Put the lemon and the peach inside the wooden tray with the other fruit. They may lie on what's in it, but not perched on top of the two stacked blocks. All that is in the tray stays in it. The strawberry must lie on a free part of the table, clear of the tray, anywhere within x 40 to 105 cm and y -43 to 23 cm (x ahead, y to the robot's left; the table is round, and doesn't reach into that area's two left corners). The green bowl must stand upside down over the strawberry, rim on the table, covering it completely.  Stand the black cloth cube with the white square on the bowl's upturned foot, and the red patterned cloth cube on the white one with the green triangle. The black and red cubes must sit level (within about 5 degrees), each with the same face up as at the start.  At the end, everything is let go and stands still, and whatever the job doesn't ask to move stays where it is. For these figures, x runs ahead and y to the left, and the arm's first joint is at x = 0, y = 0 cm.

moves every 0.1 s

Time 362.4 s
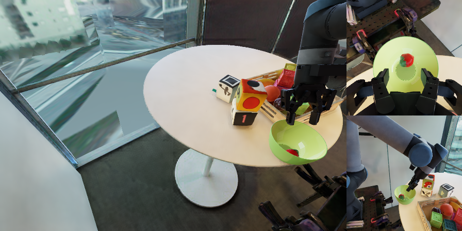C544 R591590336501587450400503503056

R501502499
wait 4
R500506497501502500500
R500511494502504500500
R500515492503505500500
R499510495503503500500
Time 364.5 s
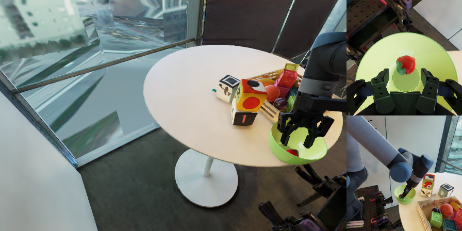C544 R591607328495591460401502516056

R498511495
R498512494
R498516493
R498511495
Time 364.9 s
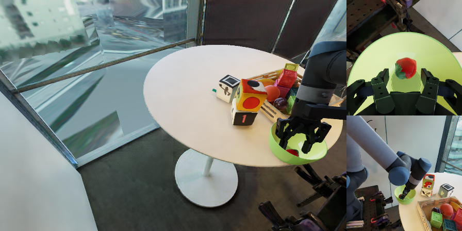C544 R591612326495591460401502516056

R498509496
R498508496
R498509495
R499508496
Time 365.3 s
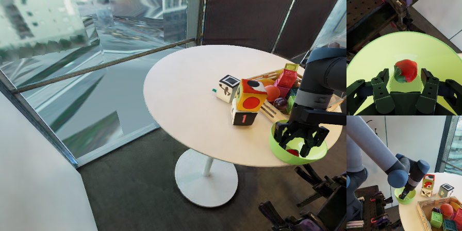C544 R591615325495591460401502516056

R499505497
R499503498
R499501499500500500460
R499500500500500500460
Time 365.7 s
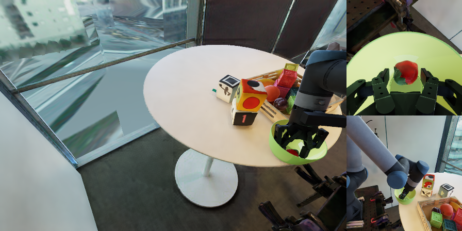C544 R591616324495591460401502516048

R499499500500500500460
R499498500500500500460
R499498500500500500461
R499497501500500500461
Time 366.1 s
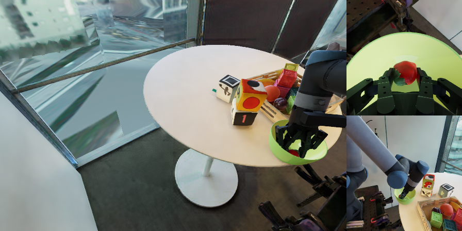C544 R591616324495591459401502516039

R500492504501500500461
R500487507
R500483508
R501483509
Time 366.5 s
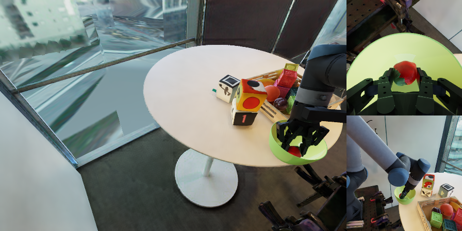C544 R590613325495591459401502516039

R501486507
R501486506
R501484505
R501481506
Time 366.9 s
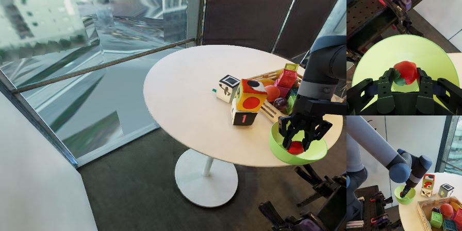C544 R591607327495591459401502516039

R501481506
R501486504
R501486503
R501484502
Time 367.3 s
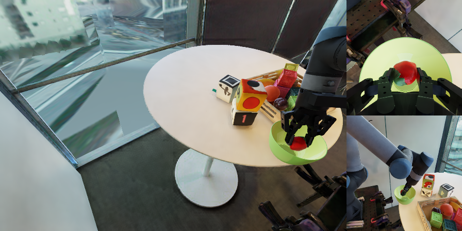C544 R591603328495591459401502516039

R501480502
R501480502
R501485502
R500486502
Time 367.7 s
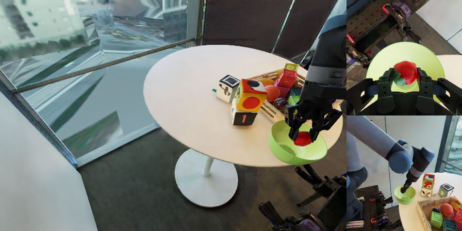C544 R591597328495591459401502516039

R500484502
R501481502
R501480502
R501485502
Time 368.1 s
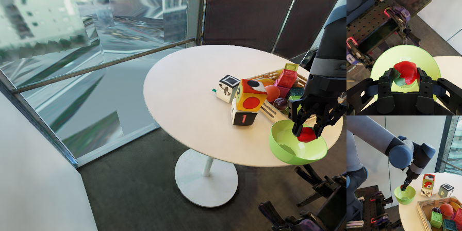C544 R591592328495591459401502516039

R500491502
R500496501
R500497501
R500497501
R500498501
R500498501
R500498501
hold
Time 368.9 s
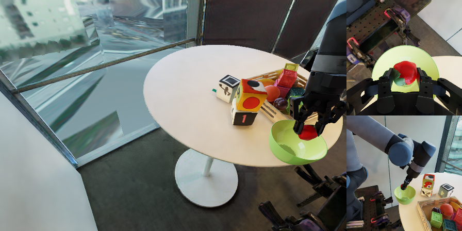C544 R591590328495591460401502516039

hold
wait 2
R491498506
R465492520
R428487535
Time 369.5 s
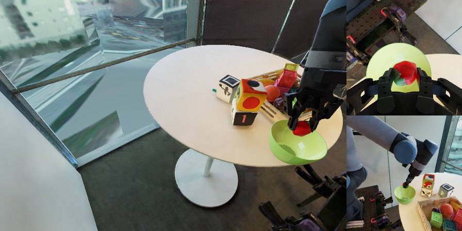C544 R587589331495592460401502516039

R395485539
R378488530
R385493515
R417498504
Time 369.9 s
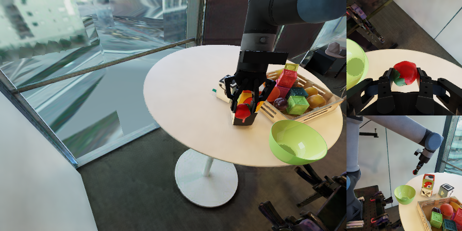C544 R544583343495592461401501516039

R461502499
R490503499
R500503499
R500503500
R500503500
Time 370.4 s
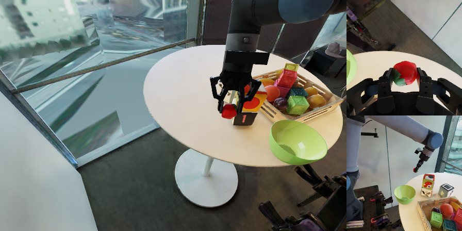C544 R538584343495592460401502516039

R500502500
hold
R496507507
R485522526
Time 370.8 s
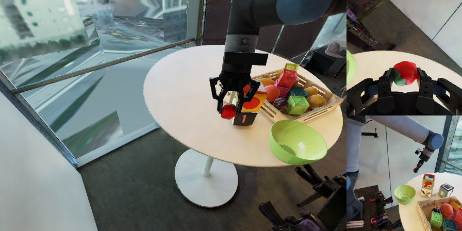C544 R537584343495592460401502516039

R471544547
R463561558
R464565553
R475549537
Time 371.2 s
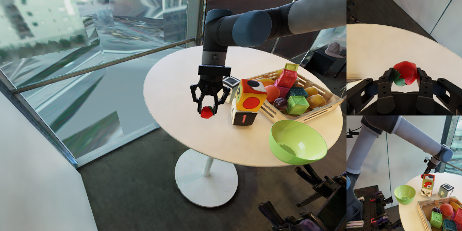C544 R526605363495591460401502516039

R487524517
R496506504
hold
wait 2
R500505500
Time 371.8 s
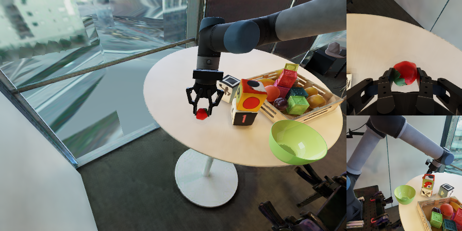C544 R524609366495592460401502516039

R500511501
R500514500
R500514500
R501511499
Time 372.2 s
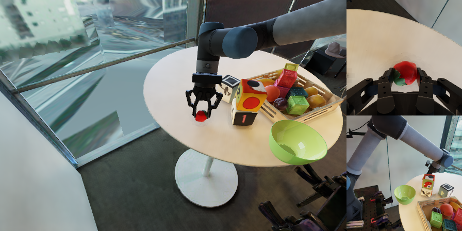C544 R523613366495592460401501516039

R501509499
R501506498
R501505499
R501504499499500500516
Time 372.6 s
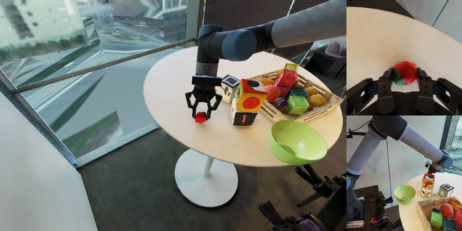C544 R523615366495592460401501516039

R501503499499500500516
R501502499499500500516
R502501499500500500511
R502499499
